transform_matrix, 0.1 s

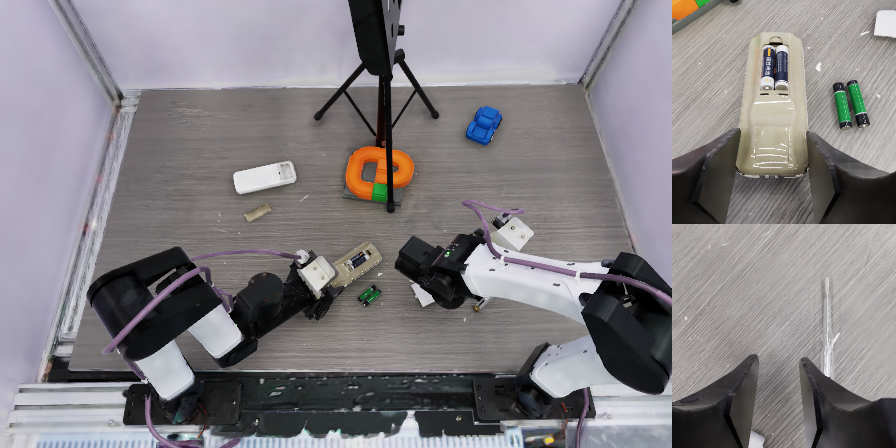R 224 -234 80, 60 -58 -55, -73 -67 -9, 31. L 221 41 45, 61 -74 -26, -79 -60 -14, 49. Camera -177 12 958, 49 2 -87, -1 -100 -3
right matrix: 0.319 -0.733 0.601 0.224 -0.457 -0.675 -0.580 -0.234 0.830 -0.090 -0.550 0.080; gripper: 0.031
left matrix: 0.054 -0.788 0.613 0.221 -0.294 -0.599 -0.745 0.041 0.954 -0.140 -0.264 0.045; gripper: 0.049

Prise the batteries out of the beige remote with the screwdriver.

right matrix: 0.476 -0.740 0.475 0.226 -0.582 -0.670 -0.460 -0.192 0.659 -0.058 -0.750 0.080; gripper: 0.032
left matrix: 0.053 -0.788 0.613 0.221 -0.292 -0.600 -0.745 0.041 0.955 -0.140 -0.262 0.045; gripper: 0.030
